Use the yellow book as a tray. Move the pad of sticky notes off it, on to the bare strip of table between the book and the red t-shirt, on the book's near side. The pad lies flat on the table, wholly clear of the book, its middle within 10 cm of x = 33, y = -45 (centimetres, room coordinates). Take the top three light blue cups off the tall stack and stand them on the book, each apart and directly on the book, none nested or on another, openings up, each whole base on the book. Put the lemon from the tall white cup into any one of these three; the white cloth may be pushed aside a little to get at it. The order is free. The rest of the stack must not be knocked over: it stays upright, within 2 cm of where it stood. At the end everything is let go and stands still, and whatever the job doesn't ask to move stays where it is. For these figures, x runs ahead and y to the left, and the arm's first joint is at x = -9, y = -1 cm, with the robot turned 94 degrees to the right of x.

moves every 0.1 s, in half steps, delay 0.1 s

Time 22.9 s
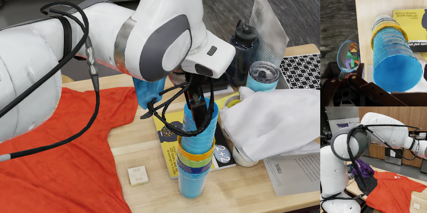C550 R518666384519598502482501598087e432581289

R515506510
R515504510
R515504510
R514506509
R511506506
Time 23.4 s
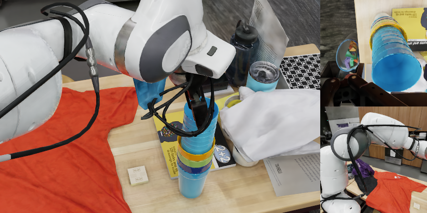C550 R519666385520598504482500598087e432581289

R507506504
R503504503
R500500503
hold
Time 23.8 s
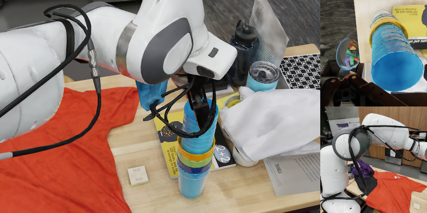C550 R519667385521598503482500598087e432582290

R500496503
R501496501
R501496501
R501496501
R500496500
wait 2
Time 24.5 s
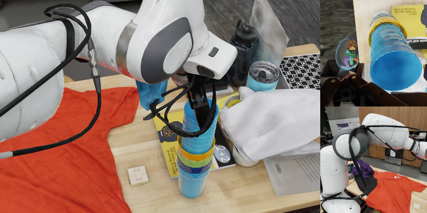C550 R520666386521598504482500598087e432582290

hold
hold
R499500499499500501460
R499500499499500501460
R499500499499500501460
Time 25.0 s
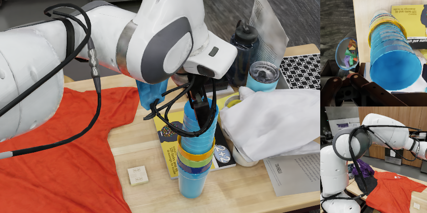C550 R520666386521598504482500598074e432582290

R499500499499500501460
R499500499499500501460
R499500499499500501460
R499482499
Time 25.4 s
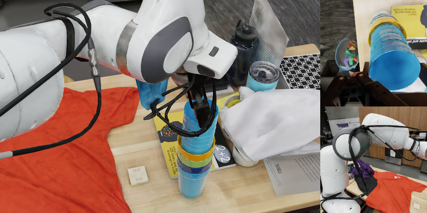C550 R519666386521598504482500598074e432582290

R500464500
R500428500
R501398499
R500368497
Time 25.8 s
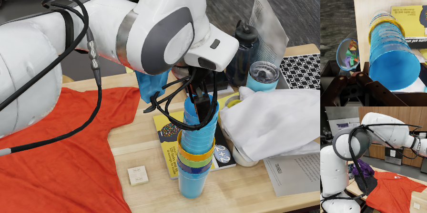C550 R519659386520598503482501598074e432582290

R500348494
R503346511
R507354530
R509404561
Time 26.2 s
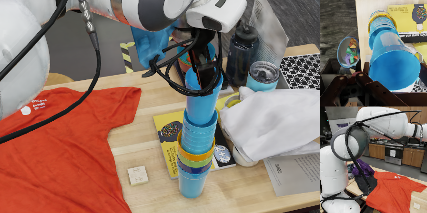C550 R519640387519598504482499598074e433582290

R516454585
R521496602494502494490
R524514582493504493490
R529528581492504491490
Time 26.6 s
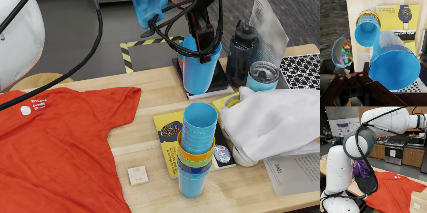C550 R518631399517598506481497598074e434588301

R527532580494502491490
R527530585497502494490
R525520565499502493490
R526532556499502493490
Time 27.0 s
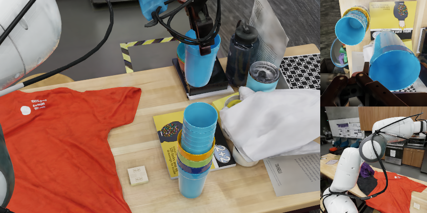C550 R519637409518598504482499598074e437596312

R523546550500502494490
R519560551
R519546543501502496490
R522552540502504493490
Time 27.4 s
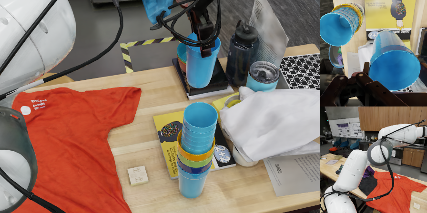C550 R521647416517599502481501598074e440603319

R524558538504504493490
R523568541506504492490
R519554534507504493490
R518560533506504494490
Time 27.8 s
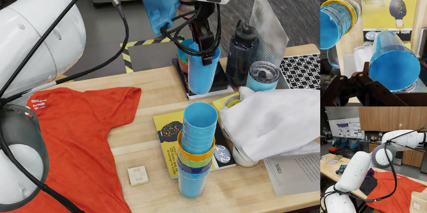C550 R523656420518598501480502598074e441608322

R517566531506504494490
R518574533507506496490
R515558527506506494490
R515562527506506494490
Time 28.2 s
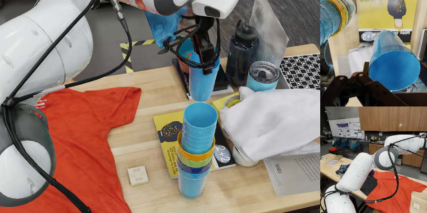C550 R524667423518598501480502598074e442612325

R515566530506506494490
R515574533507506496490
R515558527507506496490
R517562526506506494490
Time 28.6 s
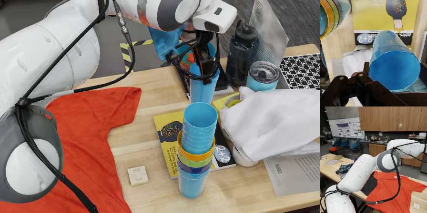C550 R525679427518598501479502598074e443616328

R517566526506508494490
R515574527506506494490
R515558524506506494490
R515562521507506493490
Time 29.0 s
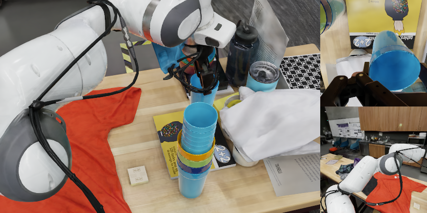C550 R527692429518598501480503598074e444622330

R515566521507506493490
R514574520509506494490
R513558516506506494490
R513556513506506494490
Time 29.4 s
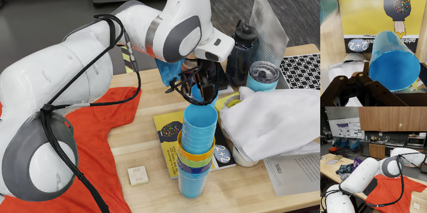C550 R528704430518598501480502598074e445626332

R511546511506506494490
R510540513506506494490
R510536513506506494490
R508520511506506494490
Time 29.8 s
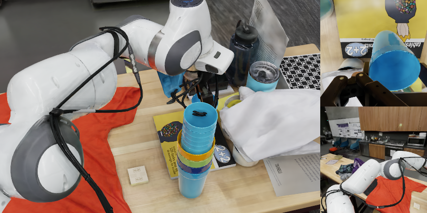C550 R529712430518598501480503598074e446630334

R510514513507506493490
R508510514507506493490
R507510513507506496490
R506510511507506496490
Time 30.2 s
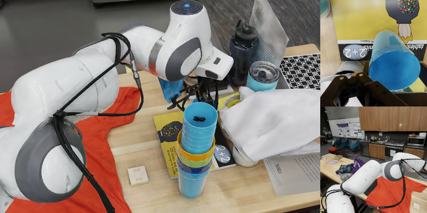C550 R529716431518598501480502598074e446632334

R507510510506506494490
R508510511506506494490
R506510511506506494490
R507504513506506494490
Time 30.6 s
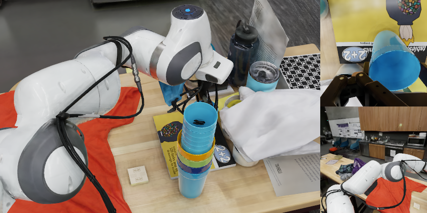C550 R529718430517598501480502598074e447633334

R507500513507504493490
R507500513507504493490
R506500511506504494490
R504500510506504494490
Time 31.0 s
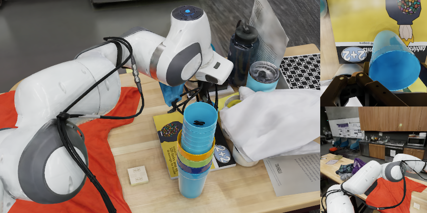C550 R529718431518598502480502598074e447633334

R504500510506506494490
R504500507504504496490
R501500504
hold
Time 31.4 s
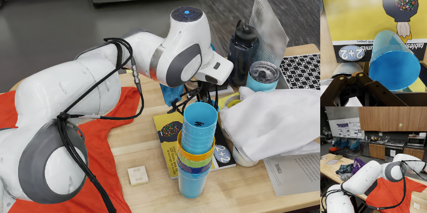C550 R530718432519598504482500598074e447633334

hold
hold
hold
hold
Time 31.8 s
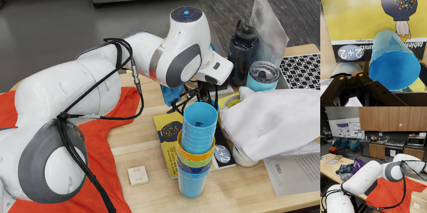C550 R530719432520598504482500598074e446633335

hold
hold
hold
hold
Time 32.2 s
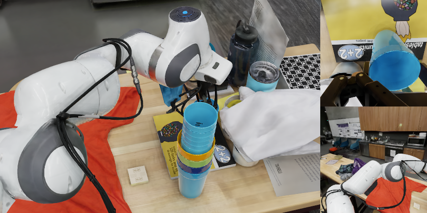C550 R530719432520598504482500598074e446633335

R497496497500500500514
R497494497500500500514
R499482496500500500514
R500468497500500500508
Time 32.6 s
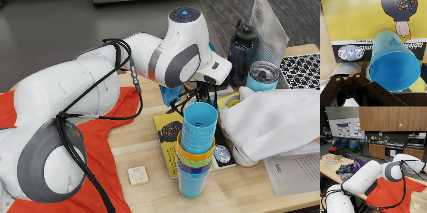C550 R530719432520598504482500598088e446633335

R501434496
R503404494
R500368480
R496344467
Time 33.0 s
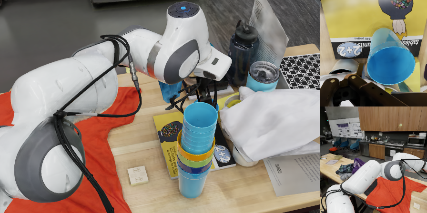C550 R530711433521598506482498598088e445629333

R492330455
R488328445494502503500
R485332439494502503500
R484338435494500503500
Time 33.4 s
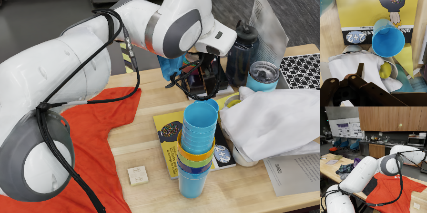C550 R530688430522597506482498598088e443619329

R481346423496500504500
R480354411496500504500
R477384399494500506500
R472412391494498506500
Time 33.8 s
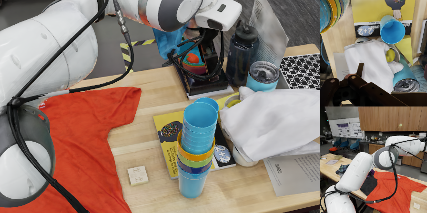C550 R528669423523597505484498599088e441609323

R470434386494496506500
R474460411497496506500
R473474409499496504500
R477484405500494503500
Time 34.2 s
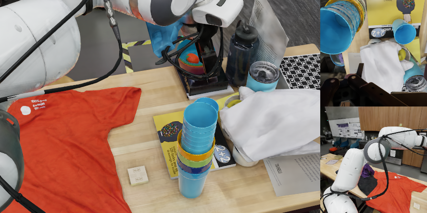C550 R525660411522598503485500599088e436598314

R477488394
R481488412
R479486409504498504500
R479486406504500504500
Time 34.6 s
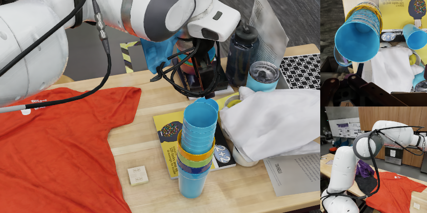C550 R523660400522598502483502598088e433589305

R483486416
R485494428504500504500
R488502439506500503500
R496512456506502503500
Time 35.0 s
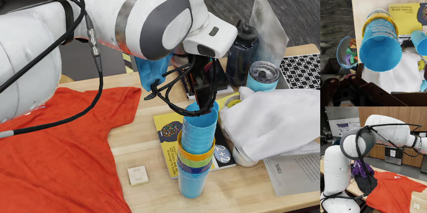C550 R519662389521598502481502598088e432584294

R502518470
R507514479
R511508486
R513504487
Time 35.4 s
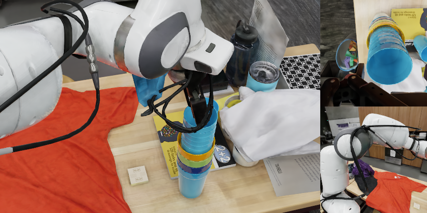C550 R518667387520598502481501598088e432582291

R516500490
R516494490
R517492492
R517494492
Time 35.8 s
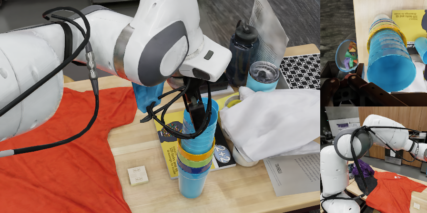C550 R517670386520598503481501598088e432582291

R518492493
R518496493
R520496495
R520494495
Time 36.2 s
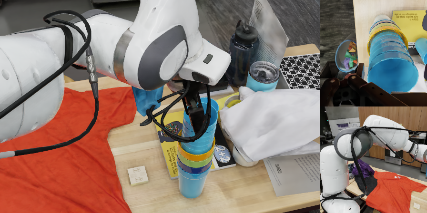C550 R517672386520598503481501598088e432582291

R518490496
R520486497
R520484497
R520484497
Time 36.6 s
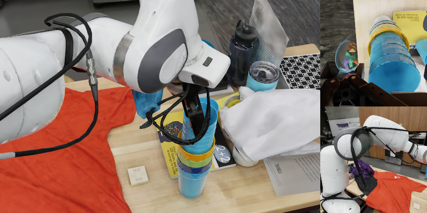C550 R517672385520598503481501598088e432582291

R520484497
R520484497
R516486499
R508488503
R503494503
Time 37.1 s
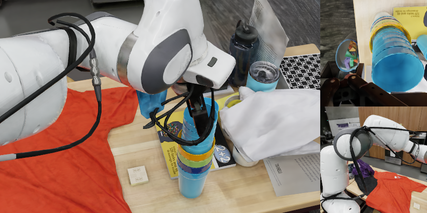C550 R520671385521598504483499599088e432582291

R497498503
hold
hold
hold
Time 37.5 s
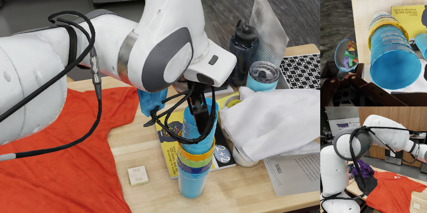C550 R519670386520598505483499599088e432582291

R500502497
hold
hold
hold
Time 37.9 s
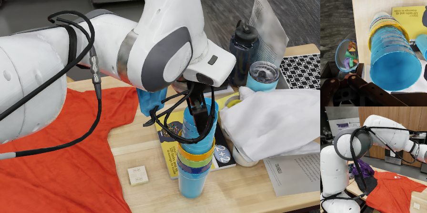C550 R519671385520598504483500599088e432582291

hold
hold
R501500499500498500460
R500500500500498500460
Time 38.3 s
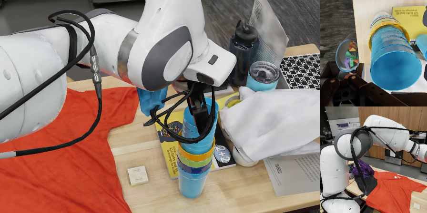C550 R519670385520598504483500599084e432582291

R500500500500500500460
R499500499500500500460
R499500499500500500460
R499500499500500500460
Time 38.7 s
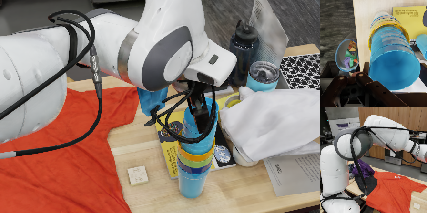C550 R519670385520598504482500598074e432582291

R499482499
R499464499
R499424499
R499392499
R499360496
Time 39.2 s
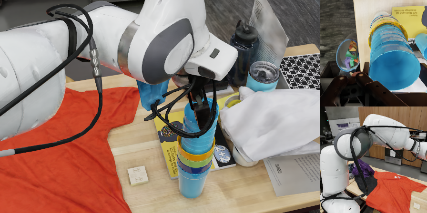C550 R520666386520598503483500598074e432582291

R499340493
R494344514
R490354535
R485406565
